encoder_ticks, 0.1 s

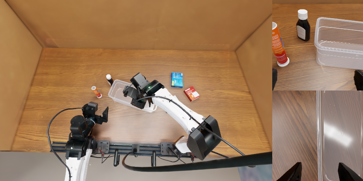R joints 40 90 72 -57 -12 -29, 242 -1 158, 10 34 -94, 95 -30 -1, 44. L joints -1 0 9 -32 14 0, 207 203 148, 88 -25 -40, -24 -97 9, 90. Camera -8 -21 874, 41 3 -91, 3 -100 -2
2509,3077,2873,1404,1915,1719,44,2033,2054,2150,1688,2205,2048,90

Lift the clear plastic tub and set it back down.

2510,3079,2872,1405,1915,1721,44,2033,2054,2150,1688,2205,2048,86
